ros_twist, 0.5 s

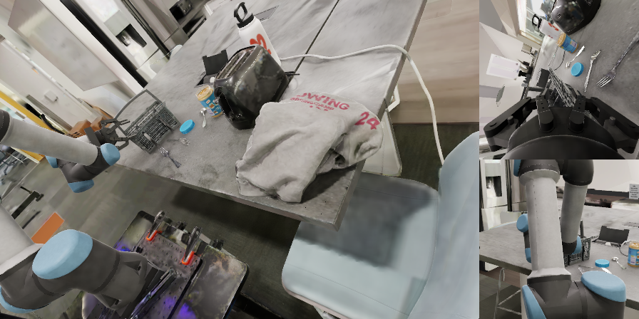R 444 375 163, 88 -20 -42, -47 -30 -83, 52. Camera 134 -720 501, 39 70 -60, 47 -71 -52

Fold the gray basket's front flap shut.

twist: {linear: {x: 0.000, y: 0.033, z: 0.007}, angular: {x: -0.57, y: 0.11, z: 0.37}}
gripper: {position: 0.041}
